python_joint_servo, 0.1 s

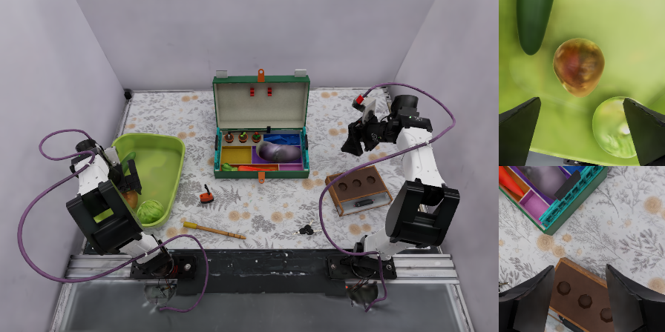R joints -13 85 71 -47 -44 -42, 344 -281 191, 49 59 -64, 69 -71 -12, 54. L joints 35 84 56 -47 4 13, 218 451 81, 24 8 -97, 36 -93 1, 92. Camera -209 11 972, 51 3 -86, 1 -100 -3
right.servo_j([-0.232, 1.491, 1.245, -0.817, -0.770, -0.730])
right.gripper.move(0.054)
left.servo_j([0.605, 1.472, 0.970, -0.825, 0.070, 0.225])
left.gripper.move(0.092)

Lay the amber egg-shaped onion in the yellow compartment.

left.servo_j([0.589, 1.451, 0.944, -0.796, 0.055, 0.257])
